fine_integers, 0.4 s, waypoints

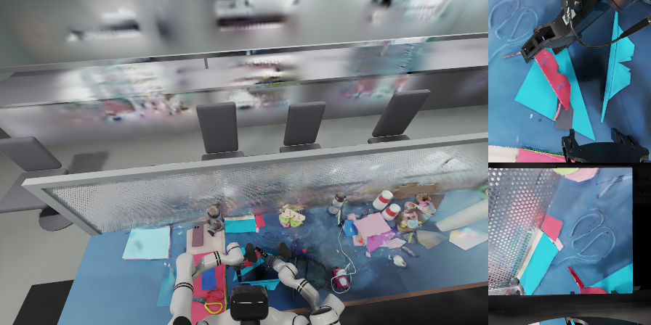R 405 -78 40, 55 34 -76, -57 -52 -64, 65. L 292 54 75, 0 0 -100, -98 -19 0, 65. Camera -44 3 1375, 67 -1 -74, -4 -100 -3
40464,-7777,3969,-22712,10602,-4980,6450,29160,5395,7511,24200,-20007,-56,6507

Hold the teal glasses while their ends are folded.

38621,-9238,7023,-22797,10336,-4780,5844,29144,5421,7501,24198,-20014,-37,6514
